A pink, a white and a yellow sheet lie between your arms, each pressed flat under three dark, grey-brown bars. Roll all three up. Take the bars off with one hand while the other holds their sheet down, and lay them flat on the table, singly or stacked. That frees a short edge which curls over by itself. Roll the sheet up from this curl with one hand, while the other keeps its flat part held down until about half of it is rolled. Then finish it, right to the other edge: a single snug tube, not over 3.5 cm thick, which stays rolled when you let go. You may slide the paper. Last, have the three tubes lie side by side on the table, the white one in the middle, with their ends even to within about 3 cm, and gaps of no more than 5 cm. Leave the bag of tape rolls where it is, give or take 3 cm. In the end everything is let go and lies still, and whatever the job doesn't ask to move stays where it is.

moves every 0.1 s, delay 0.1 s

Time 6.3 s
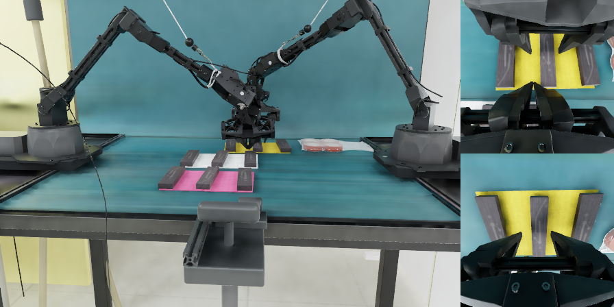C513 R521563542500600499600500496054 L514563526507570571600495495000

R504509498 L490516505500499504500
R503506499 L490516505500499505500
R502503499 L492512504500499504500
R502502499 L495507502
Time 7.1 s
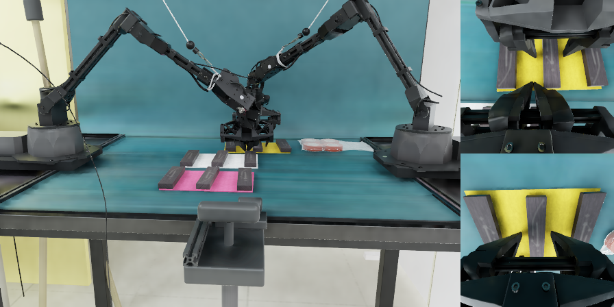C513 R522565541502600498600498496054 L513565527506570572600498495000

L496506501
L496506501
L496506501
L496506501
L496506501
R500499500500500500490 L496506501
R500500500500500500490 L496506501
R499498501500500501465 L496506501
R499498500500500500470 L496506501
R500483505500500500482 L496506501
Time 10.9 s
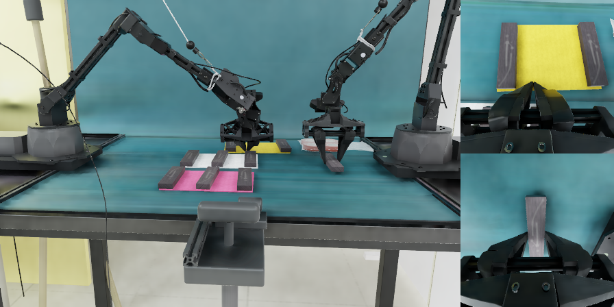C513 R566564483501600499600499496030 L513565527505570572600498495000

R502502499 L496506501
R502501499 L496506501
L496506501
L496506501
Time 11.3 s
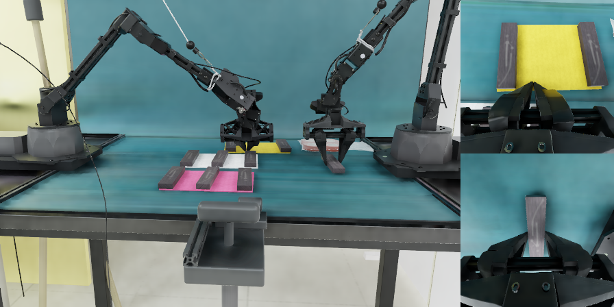C513 R566565483502600499600498496030 L513565527505570572600498495000

L496506501
L496506501
R500499500500500500517 L496506501
R500499500500500500517 L496506501
R499484501500500500513 L496506501
R499469501 L496506501
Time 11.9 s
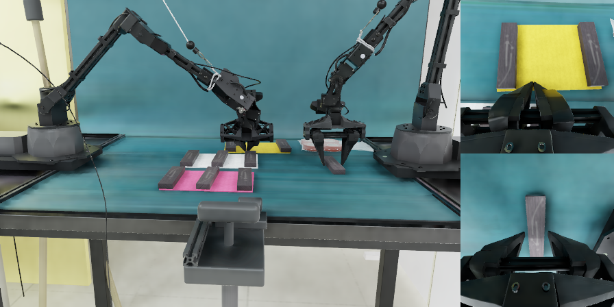C513 R567565483503600499600497496044 L513565527505570572600498495000

R495467518500502501500 L496506501
R493474533500504500500 L496506501
R492484552499507499500 L496506501
R489489562499507499500 L496506501
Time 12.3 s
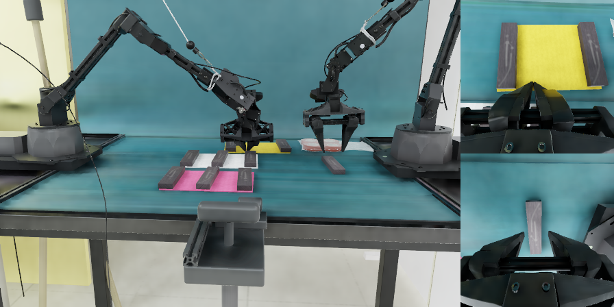C513 R567557489505600497600495494045 L513565527505570572600498495000

R485492566500505500505 L496506501
R481493565500503501505 L496506501
R475494563 L496506501
R471494563501499502500 L496506501
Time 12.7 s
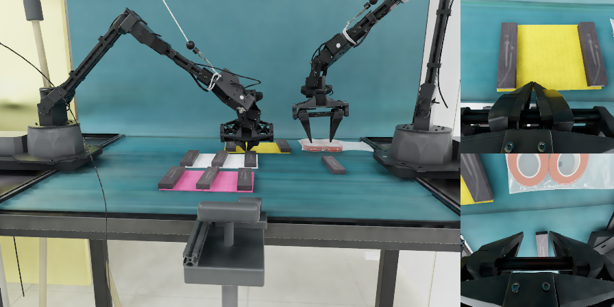C513 R563555510506600495599493489049 L513565527505570572600498495000

R465493561502497503500 L496506501
R461493558502496504500 L496506501
R457492556503495504500 L496506501
R454491555503494504500 L496506501
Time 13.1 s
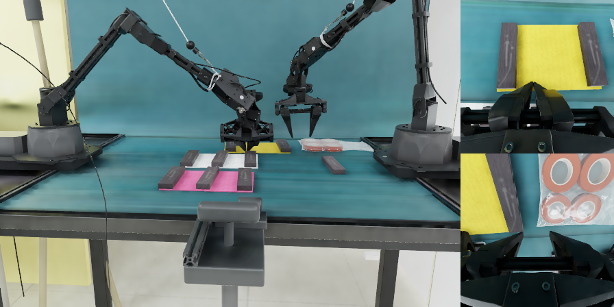C513 R551555531505600495600495494049 L513565527505570572600498495000

R468491538503496504500 L496506501
R484491521503499503500 L496506501
R494491511502500503500 L496506501
R496491508502500502500 L496506501
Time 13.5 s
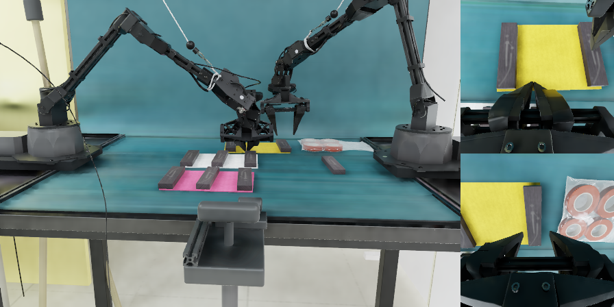C513 R544556539504600496600496498049 L513565527505570572600498495000

R497490508502500502500 L496506501
R497490508502500503500 L496506501
R497492506 L496505501
R498494504 L496506501
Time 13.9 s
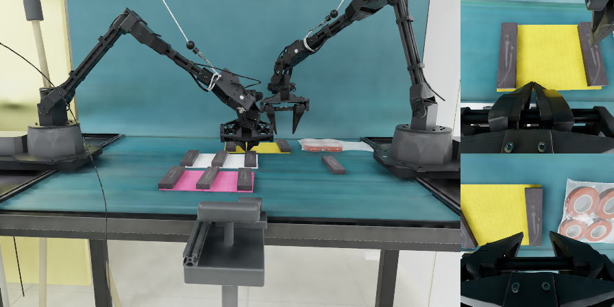C513 R544555540503600496600497498049 L513565527505570572600498495000

R498494502 L496506501
R498494502 L496506501
R498496501 L496506501
R499497501 L496506501
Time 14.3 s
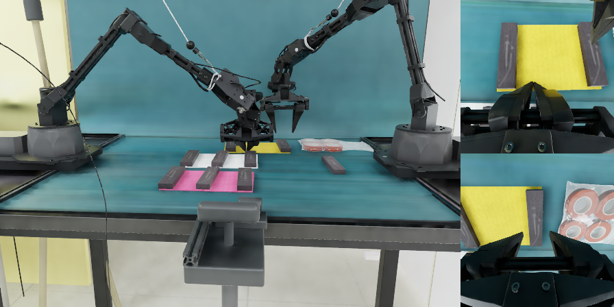C513 R543554540502600497600498498049 L513565527505570572600498495000

L496505501
L496506501
L496506501
L496506501
R500510500 L496506501
R500519499 L496506501
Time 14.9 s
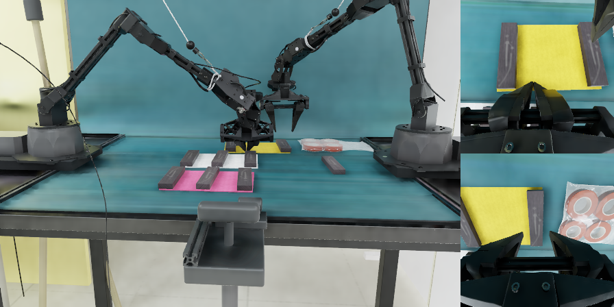C513 R543553541501600498600499498049 L513565527505570572600498495000

R501529497499499499500 L496506501
R503536495498498497500 L496506501
R505534494498498497500 L496506501
R505530494498499497500 L496506501
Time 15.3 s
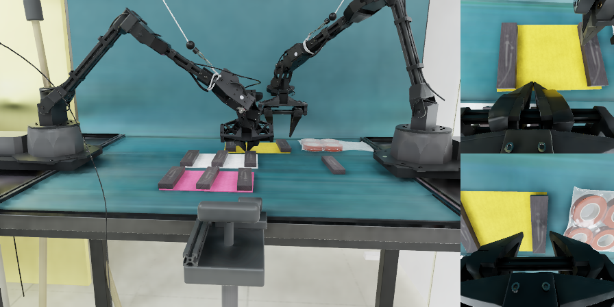C513 R542559542499600500600501498049 L513565527505570572600498495000

R506522494498500497500 L496506501
R506516494497500497500 L496506501
R506513494497500497500 L496506501
R506512494498500497500 L496506502
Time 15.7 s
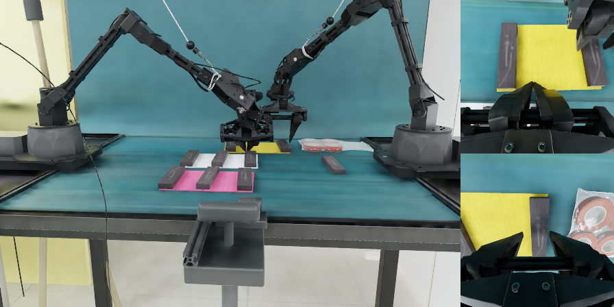C513 R542562542499600500600501499049 L513565527505570572600498495000

R505511494498499497492 L496506501
R506511494498499497492 L496506501
R505508495498500497468 L496506501
R502504496499500498472 L496505501
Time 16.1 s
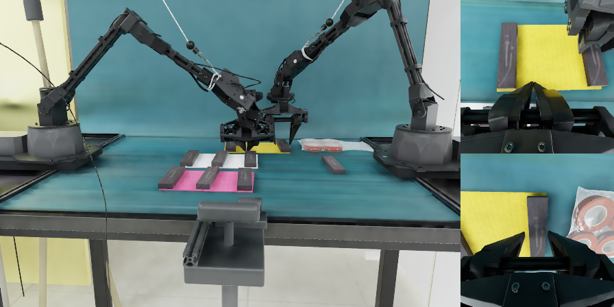C513 R543564541501600499600499499038 L513565527505570572600498495000

R501485499499500499483 L496506501
R501468501499500499483 L496506501
R506464486500500500483 L496506501
R510465472502500503490 L496506501
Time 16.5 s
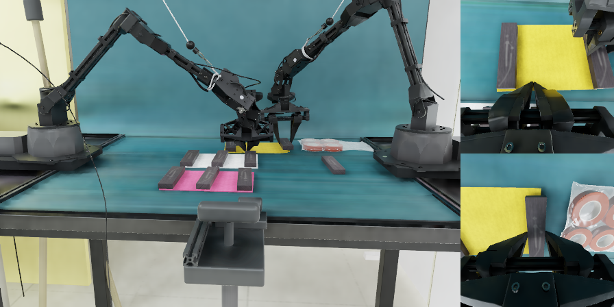C513 R545561539504600496600496499032 L513565527505570572600498495000

R518478450502500502490 L496506501
R522487436 L496506501
R525493430501500502490 L496506501
R527495430 L496506501
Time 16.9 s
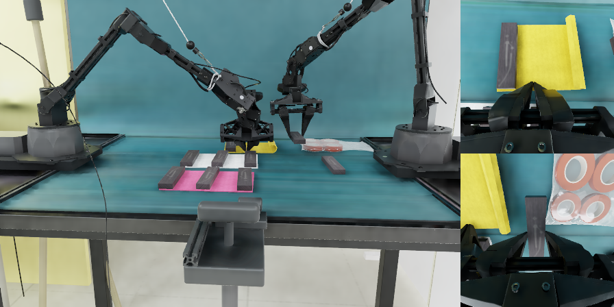C513 R551555522503600497600497498032 L513565527505570572600498495000

R528496430501501501490 L496506501
R529498429 L496506501
R528500432 L496505501
R528502436500500500490 L496506501
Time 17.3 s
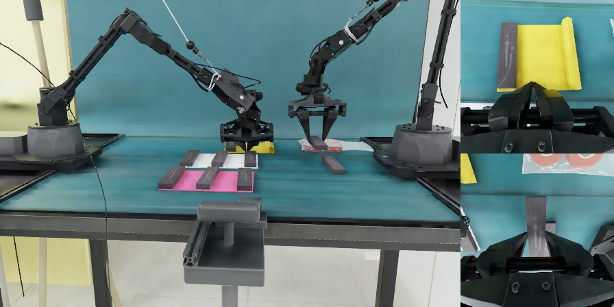C513 R562553494502600498600498496032 L513565527505570572600498495000

R519515457 L496506501
R511526477 L496506501
R505525493 L496506501
R503520497 L496506501
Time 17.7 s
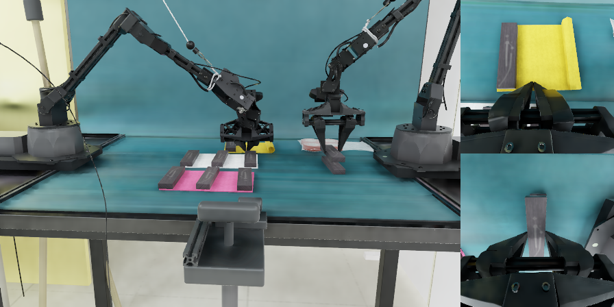C513 R566558484501600499600499496032 L513565527505570572600498495000

R502512498 L496506501
R502507498 L496506501
R503504498 L496505501
R503504498 L496506501
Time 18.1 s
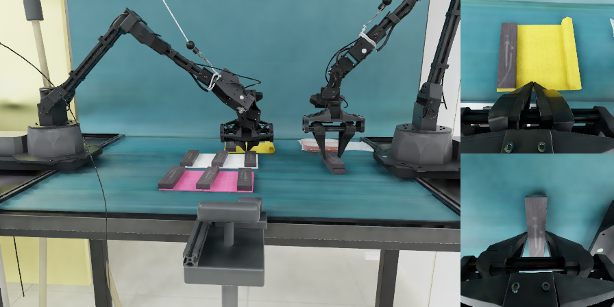C513 R566561484501600499600499496032 L513565527505570572600498495000

R503504498 L496506501
R502502498 L496505501
R502502498 L496506501
R502501499 L496506501
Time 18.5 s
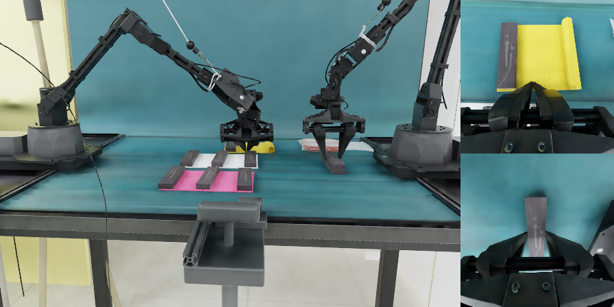C513 R566561484502600498600498496032 L513565527505570572600498495000

R501501499 L496506501
L496506501
L496506501
L496506501
L496506501
R501500499500499500514 L496506501
R501499499500499500514 L496506501
R501485501500500500512 L496506501
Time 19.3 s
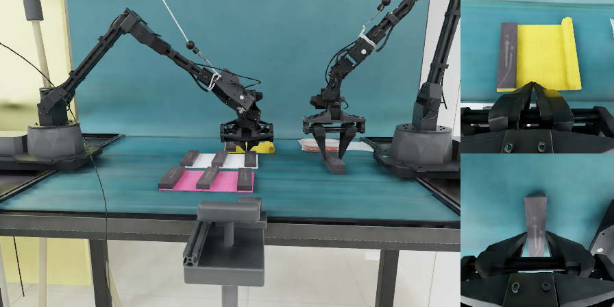C513 R566562483502600498600498496039 L513565527505570572600498495000

R499469503 L496506501
R494469525500502500500 L496505501
R490478547500504498500 L496506501
R487487565499507497500 L496506501
